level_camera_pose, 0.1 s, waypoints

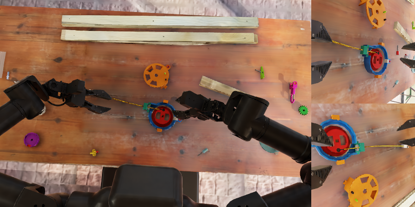R 90 1019 222, -52 83 20, 33 -2 94, 40. L -204 1059 244, 73 68 -4, -6 0 -100, 39. Camera 1122, 0 97 23, 100 0 0
R523755305448583520533498594040 L449765311573568496494500400039

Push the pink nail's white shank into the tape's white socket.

R506756308447583519533499594040 L434763311567574500500500400040
